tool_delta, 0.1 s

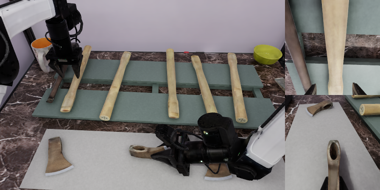R 34 533 306, -89 41 20, 22 0 98, 13. L -256 465 577, -1 100 -5, 100 1 -2, 49. Camera 562, -1 70 71, 100 1 0

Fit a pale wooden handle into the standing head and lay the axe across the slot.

R497499499500498501487 L509503525499503500499
